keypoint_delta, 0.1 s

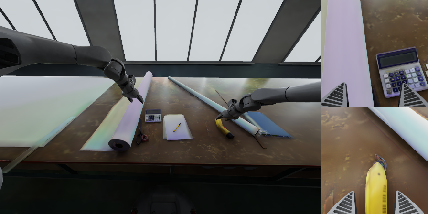R 535 563 590, 12 86 49, 97 1 -24, 61. L -188 401 625, 9 87 49, 98 0 -18, 83. Base. Camera 639, 0 59 81, 100 0 0

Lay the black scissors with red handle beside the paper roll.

R500490500496500500504500498 L500500500496500501505500499 B500500500
